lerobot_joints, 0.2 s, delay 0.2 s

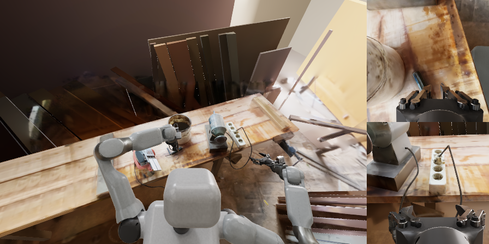R joints 59 -25 -83 97 53 -36 -44, 458 -535 113, 73 29 -62, 36 -93 -1, 89. L joints 111 69 -76 -95 -77 41 36, 502 40 128, 17 -19 -97, -98 -11 -15, 22. Camera -85 -23 1144, 65 2 -76, 0 -100 -2
{"right_j1.pos": 58.7, "right_j2.pos": -24.5, "right_j3.pos": -83.3, "right_j4.pos": 97.1, "right_j5.pos": 53.3, "right_j6.pos": -36.2, "right_j7.pos": -44.1, "right_grip.pos": 100, "left_j1.pos": 110.6, "left_j2.pos": 69.3, "left_j3.pos": -76.0, "left_j4.pos": -94.5, "left_j5.pos": -77.4, "left_j6.pos": 41.1, "left_j7.pos": 35.7, "left_grip.pos": 24}

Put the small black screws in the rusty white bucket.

{"right_j1.pos": 58.7, "right_j2.pos": -24.5, "right_j3.pos": -83.3, "right_j4.pos": 97.1, "right_j5.pos": 53.3, "right_j6.pos": -36.2, "right_j7.pos": -44.1, "right_grip.pos": 100, "left_j1.pos": 110.1, "left_j2.pos": 67.8, "left_j3.pos": -68.1, "left_j4.pos": -102.8, "left_j5.pos": -115.5, "left_j6.pos": 38.6, "left_j7.pos": 2.4, "left_grip.pos": 25}
